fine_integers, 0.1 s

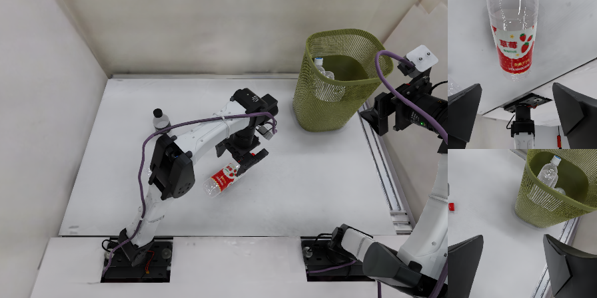R 269 -317 394, 83 36 -42, 49 -84 24, 72. L 255 17 126, -6 7 -100, -76 -65 0, 86. Camera -110 41 852, 50 0 -87, -1 -100 0
26947,-31707,39442,-24393,-8582,-16425,7237,25541,1738,12601,-28157,12933,1311,8582

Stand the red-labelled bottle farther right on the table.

26947,-31706,39441,-24404,-8576,-16427,7269,25703,1766,12133,-28157,12931,1202,8582
